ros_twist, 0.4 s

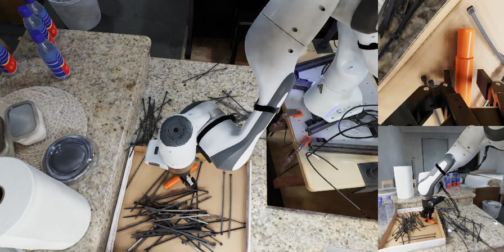R 590 246 22, 0 0 -100, -49 87 0, 38. Camera 586 486 841, -5 -45 -89, -99 12 -1

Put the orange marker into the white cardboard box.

twist: {linear: {x: 0.000, y: -0.003, z: 0.124}, angular: {x: 0.00, y: 0.00, z: 0.00}}
gripper: {position: 0.038}
